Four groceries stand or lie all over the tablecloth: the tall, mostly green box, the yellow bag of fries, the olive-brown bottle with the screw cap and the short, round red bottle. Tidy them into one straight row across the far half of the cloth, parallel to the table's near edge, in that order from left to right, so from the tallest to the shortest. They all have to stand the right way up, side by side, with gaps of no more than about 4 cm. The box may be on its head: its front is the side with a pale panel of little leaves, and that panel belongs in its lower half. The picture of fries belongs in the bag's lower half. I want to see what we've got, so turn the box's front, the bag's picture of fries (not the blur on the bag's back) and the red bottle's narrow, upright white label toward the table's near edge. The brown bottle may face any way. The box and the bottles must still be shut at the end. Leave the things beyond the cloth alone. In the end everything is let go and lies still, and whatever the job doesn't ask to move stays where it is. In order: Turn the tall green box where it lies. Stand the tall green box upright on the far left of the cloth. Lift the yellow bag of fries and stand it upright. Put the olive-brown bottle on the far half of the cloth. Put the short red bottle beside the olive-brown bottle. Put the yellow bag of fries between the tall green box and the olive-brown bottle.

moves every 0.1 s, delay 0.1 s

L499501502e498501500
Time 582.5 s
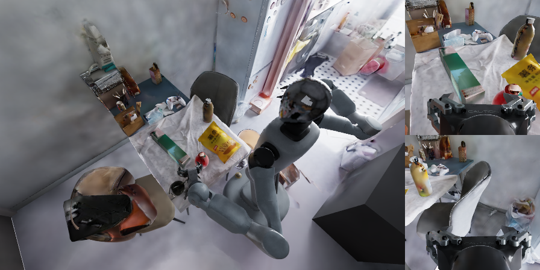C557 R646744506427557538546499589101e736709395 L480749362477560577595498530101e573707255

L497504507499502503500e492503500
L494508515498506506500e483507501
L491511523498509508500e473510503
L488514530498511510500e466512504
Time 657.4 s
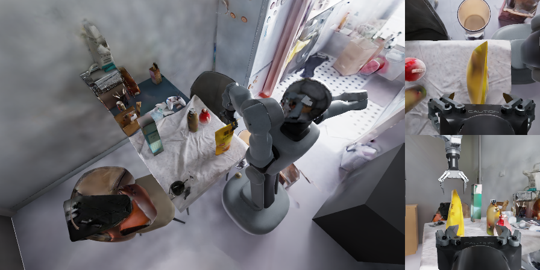C557 R607747464404500472472500596079e733694437 L542735418500600501560501420100e548611341

L501514498
L500512499499500500468
L501512499499500500468
L501511499500500500477
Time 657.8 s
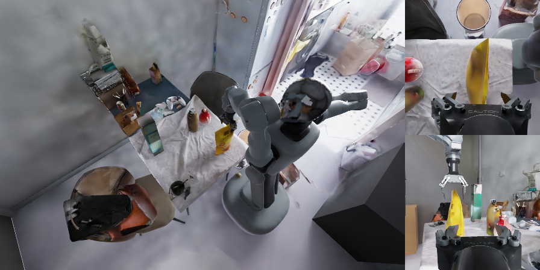C557 R607747464404500472472500596079e733694437 L542740418500600501560501420075e547612344

L501508499500501499493
L501506499
L500505500
L500503500500500500460
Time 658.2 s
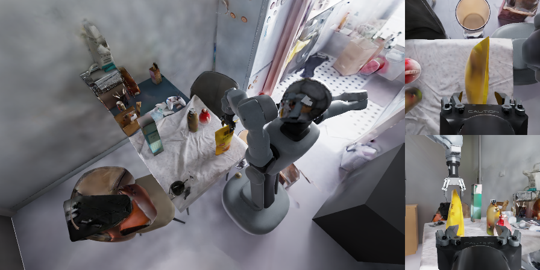C557 R607747464404500472472500596079e733694437 L542743417500600501560500420069e546612345

L500502499499500500460
L500501499499500500460
L500501500500500500461
L500500501500500500468
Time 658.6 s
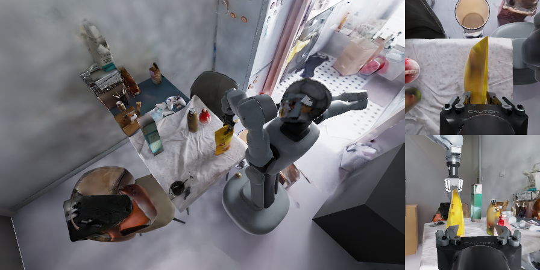C557 R607747464404500472472500596079e733694437 L542743417500600500560500420030e545612346

L500500501500500500471
L500500500500500500472
L500500500500500500472
L500497500
L500495500
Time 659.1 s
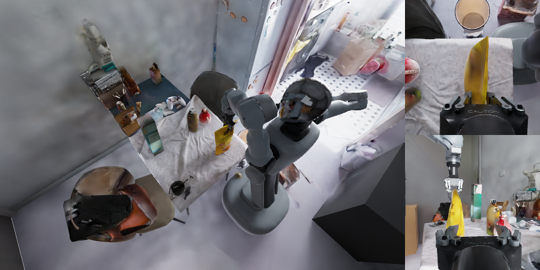C557 R607747464404500472472500596079e733694437 L542743417500600500560499420028e546612346

L499491501
L499488502
L499485502
L499484502
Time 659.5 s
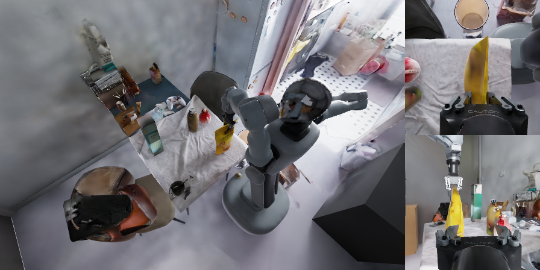C557 R607747464404500472472500596079e733694437 L542739417501600499560499420028e547612344

L499486502
L500492502
L500496502
L500498501
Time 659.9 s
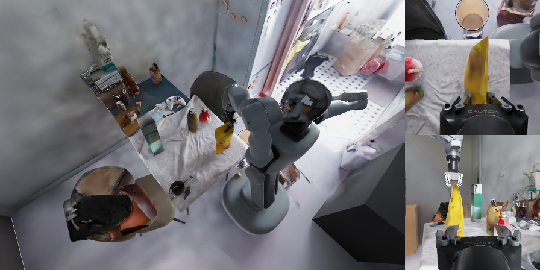C557 R607747464404500472472500596079e733694437 L542736417500600500560499420028e548611342

L500498501
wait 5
L495497505501499500490e496501500
L479491515503498498490e484505500
L455484526505495496490e468511501
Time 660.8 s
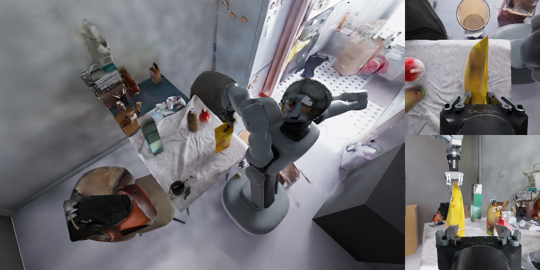C557 R607747464404500472472500596079e733694437 L539734419501600501560500420028e544613341

L429481528505491496490e456518500
L407484520504488496490e450524499
L392493504502485497490e449528498
L387503485500483498490e453530495
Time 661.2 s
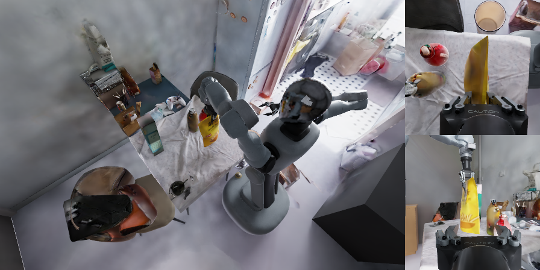C557 R607747464404500472472500596079e733694437 L505729426506600506571500430028e527621341

L397510470498484499490e460529494
L419513465496487499490e470525495
L451509474497492499490e482516497
L480503490499496500490e494506499
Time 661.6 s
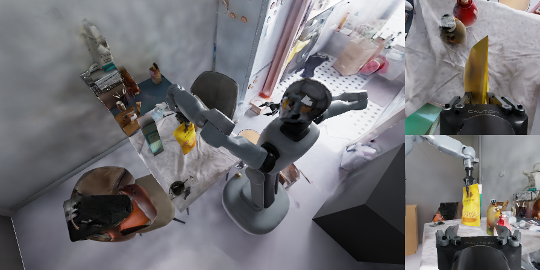C557 R607747464404500472472500596079e733694437 L472734413507600502583496444028e514630339

L496500499
hold
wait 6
L497500504500502500490e499501504
L487500512500505501490e497502516
